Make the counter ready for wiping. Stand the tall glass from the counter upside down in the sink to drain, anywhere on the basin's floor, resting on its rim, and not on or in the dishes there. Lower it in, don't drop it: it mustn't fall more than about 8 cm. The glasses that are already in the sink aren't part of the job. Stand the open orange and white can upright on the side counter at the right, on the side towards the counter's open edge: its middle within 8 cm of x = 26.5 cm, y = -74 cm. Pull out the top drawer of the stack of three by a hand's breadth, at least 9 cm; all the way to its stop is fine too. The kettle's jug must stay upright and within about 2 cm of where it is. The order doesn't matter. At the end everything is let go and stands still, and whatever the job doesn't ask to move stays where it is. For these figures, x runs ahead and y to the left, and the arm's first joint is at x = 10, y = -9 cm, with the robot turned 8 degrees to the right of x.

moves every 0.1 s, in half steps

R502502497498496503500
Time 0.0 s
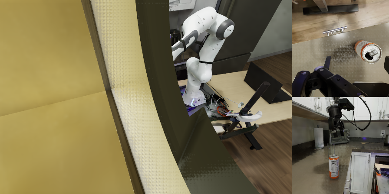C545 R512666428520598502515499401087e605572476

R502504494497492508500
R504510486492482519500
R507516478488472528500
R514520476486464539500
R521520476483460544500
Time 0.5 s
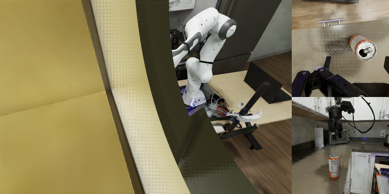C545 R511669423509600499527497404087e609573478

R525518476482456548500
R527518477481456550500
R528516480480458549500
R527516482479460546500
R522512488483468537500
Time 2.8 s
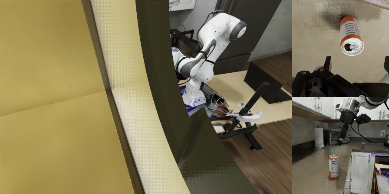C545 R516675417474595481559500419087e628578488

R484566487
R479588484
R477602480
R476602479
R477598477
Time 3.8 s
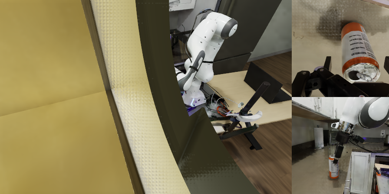C545 R511699414474595482559500419087e608573478

R490510486
R492504487501498498460
R492504487501498498460
R492504487501498498460
R492504487501498498460
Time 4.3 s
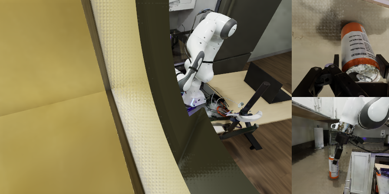C545 R511699414474595481559500419063e607573477

R491506489501500498460
R492508494501500498460
R496508499501500498460
R499510502501500498460
R502502504501500498460
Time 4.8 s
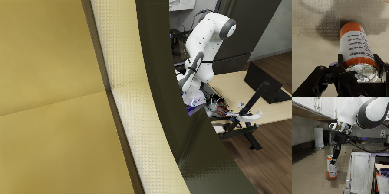C545 R509699412474595481559500419052e605572476

R504494505
R506476506
R506460506
R506452506
R506446506
R506448506
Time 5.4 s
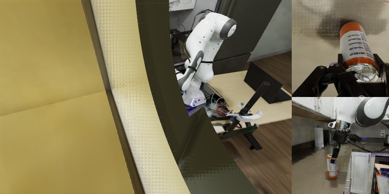C545 R509698412476595482559500419052e606573476

R507456507
R507462507
R507468507
R507470507
R507470507
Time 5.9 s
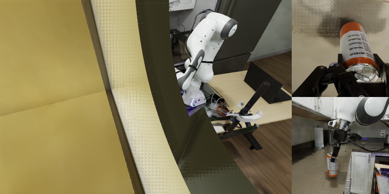C545 R510695412476595482559500419052e608573477

R506470506
R503476507
R501484506
R501496506
R502504504
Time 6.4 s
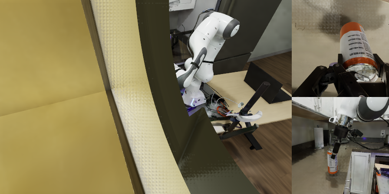C545 R510691413475595482559500419052e612573479

R503508502
R500508500
R499504497
R498502496
R498502496
R498502496
R498502496
R498502496
R487494508500504500490
R476486522500510500490
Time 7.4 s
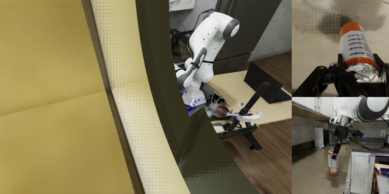C545 R510692414475595482559500419052e612573479

R448466559500522500490
R423446590500532500490
R417438628502542501490
R424436651503548499490
R449450670503550499490
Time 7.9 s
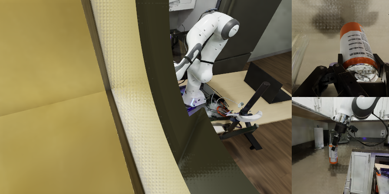C545 R498686429472595485545499411052e613573480

R473464681504550498490
R492478689504550498490
R506488694504552498490
R513492696504552498490
R516494696502552497490
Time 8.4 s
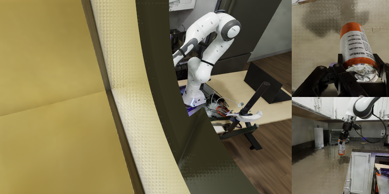C545 R492682467469595495514499401052e620575480

R515494695502552497490
R512494695501552498490
R510494694502552497490
R508494693502552497490
R503494694502550497490
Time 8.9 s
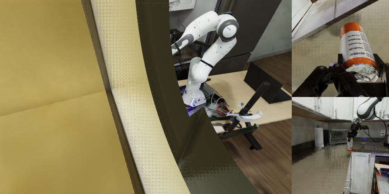C545 R495682503468595503484498401052e621575478

R495496696502550497490
R488498699502552497490
R484500701503552495490
R482504704503552495490
R481506706505552496490
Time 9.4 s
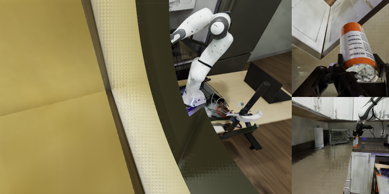C545 R496681538471595512456498410052e610573480

R485510706505554496490
R489514709503556495490
R494518707502558497490
R497520707502560497490
R500522706502562497490
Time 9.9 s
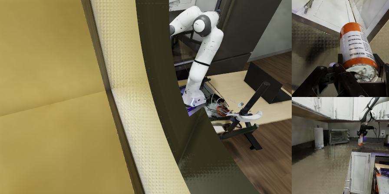C545 R499682574478595521430499429052e593574489

R500524706501564498490
R500528699501562498490
R499532694498560499490
R496546658498550499490
R491558626497542498490
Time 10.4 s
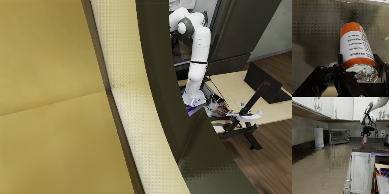C545 R503687607486595529410500456052e576579501

R487572578497528498490
R483578544497518498490
R483566522497512501490
R483552515499508502490
R483534511499508504490
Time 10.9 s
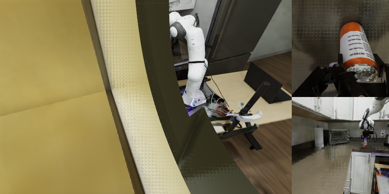C545 R503698614490595529407502463052e566585507

R484522509499506504490
R487518506498506503490
R488518504498506503490
R488518504498506503490
R488518504498506503490
R488518504498506503490
R488518504499506502490
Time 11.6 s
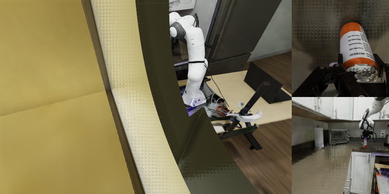C545 R502699615489595529407501464052e566586507

R491518503
R493516500
R497516498
R499516497
R501516496
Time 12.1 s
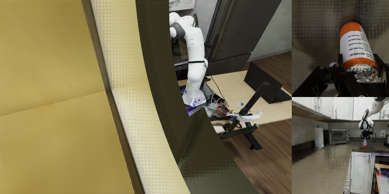C545 R501699616489595530406500465052e565586508

R503516495
R503516495
R503516495
R503516495
R503516495
R503516495
R503516495498500499536
R503514495498500499536
R503514495498500499536
R503508495498500499527
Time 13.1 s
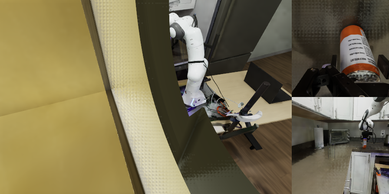C545 R501702615490595529406500465075e564587509

R501494498500500500518
R500484500502500501508
R501470496
R504458491
R509428475499500502500
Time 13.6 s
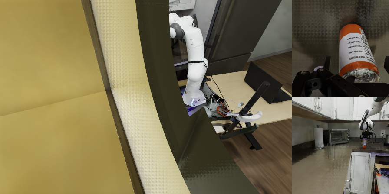C545 R500700616489595530406500466088e565587508

R517404461
R519406428488492499500
R519416400480484501500
R511462361465472506500
R501500332455462511500
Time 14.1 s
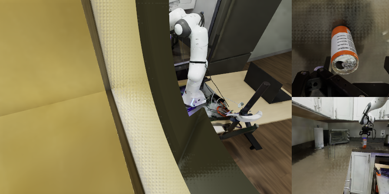C545 R498687605483596521408492461088e573581503

R491536311444454516500
R488552305442448519500
R488558305442446519500
R490558309443446520500
R498554311446450519460
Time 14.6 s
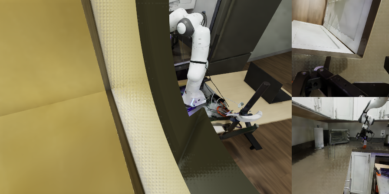C545 R494697571472594479424465445086e575579501

R506556317449454519460
R524558324455460518460
R535560329460464517467
R550558331466468516477
R561556332470472513487
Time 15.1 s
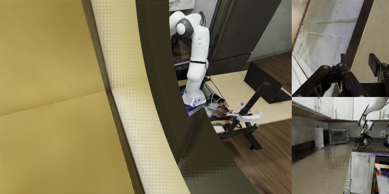C545 R496709541471582450441444442042e574580501

R569552332470474513500
R573548332472476513500
R574546331472476513500
R574544331474476514500
R574544331474478514500
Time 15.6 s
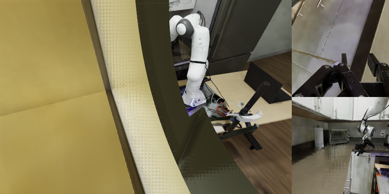C545 R508721512475571434452432445040e572580500

R573544332474478514500
R572548334472478513500
R571550336472478513500
R566554342473478511500
R562556349475480512500
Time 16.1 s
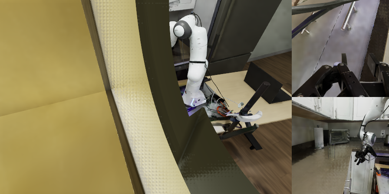C545 R520731483480559422463421451040e566583500

R551558366479484510500
R541560381482486509500
R530564405488490507500
R522568421491492506500
R515560445497494505500
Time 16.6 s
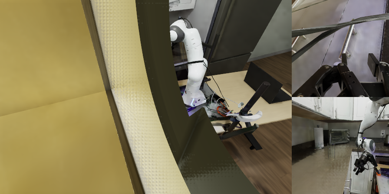C545 R526742463483550415468416457040e554591502

R507552464
R502534482
R500520493
R501510498
R502506501
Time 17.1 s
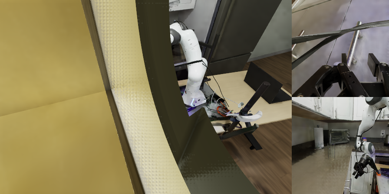C545 R526746460483549415469415457040e549596504

R503504499
R503504499
R503504499
R503502499
R504502501
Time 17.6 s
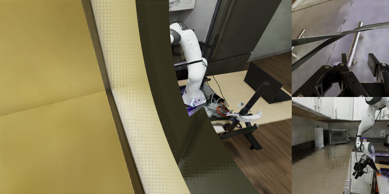C545 R526747459484550415471415456040e548596503

hold
hold
hold
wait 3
R499502490
R496506481
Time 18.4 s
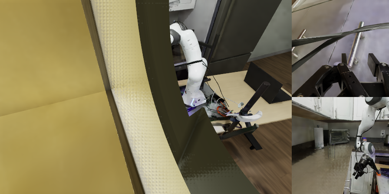C545 R526747460483550415470415456040e548596503

R494516458
R491526438
R490534428
R489538430
R486536442
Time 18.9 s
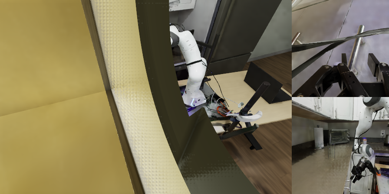C545 R525751450483550415470415456040e544599500

R484532456
R483524472
R485518483
R487512491
R489508495
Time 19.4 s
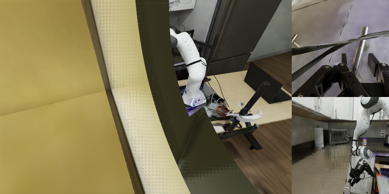C545 R524754445483550415470415456040e540603499

R492506494500500500460
R492504494500500500460
R493504496500500500464
R495502497500500500474
R495500497498500499477
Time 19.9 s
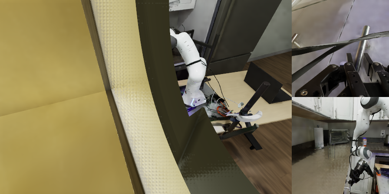C545 R523755444483550415470415456023e539604499

R494502494500500500477
R494502494500500500477
R494502494
R498502496
R502502497
R513502502501500496490
R523502506502500494490
R542500513502500489490
R559500520504500486490
R579500529505500482490
R597500535509498479490
R609500542510496478490
R615498543511494476490
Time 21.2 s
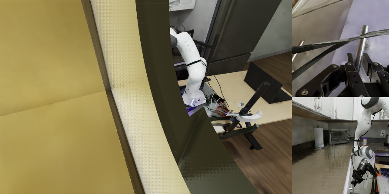C545 R530755447484551416464417457021e541603500

R611498543511494476490
R605498541512492479490
R592498535511492483490
R582498533511492488490
R569498527509492489490
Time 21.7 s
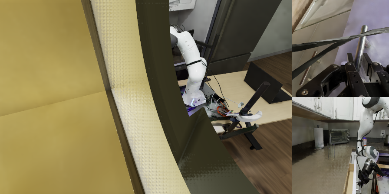C545 R541755451487554417458421455021e542601501

R559498523507492493490
R550498519507492493490
R544498517506492494490
R541498515508490496490
R539498517508490496490
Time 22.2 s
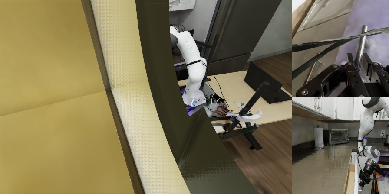C545 R543755452488554417457422455021e543601502

R539498517508490496490
R538498515508492496490
R528498512507492497490
R517498507503494499490
hold
